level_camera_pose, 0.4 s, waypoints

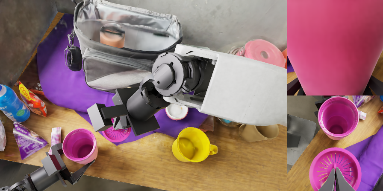R 10 420 125, -41 89 -17, -43 -3 90, 2. L -83 590 90, 79 12 60, 60 1 -80, 71. Camera 643, 15 88 45, 99 -16 0
R502605281459589483457497590002 L479648272579512560560501420071

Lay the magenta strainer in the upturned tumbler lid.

R516605285459591490467496594000 L479647272579512560560501420031
